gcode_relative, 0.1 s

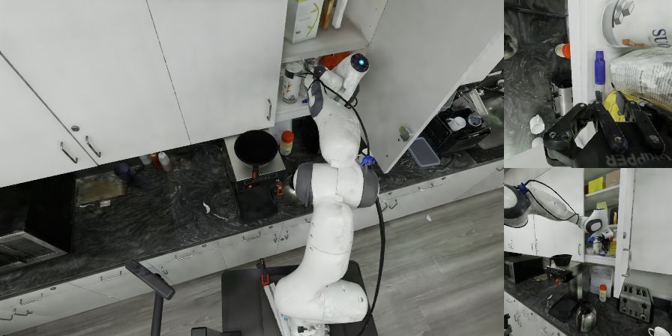R 836 -174 578, 53 11 -84, 82 17 54, 30. Camera -89 198 1412, 55 -4 -84, -7 -100 0

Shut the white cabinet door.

G91 G1 X-19.8 Y-5.0 Z5.1 A-0.6 B-0.1 C0.5 S29.7
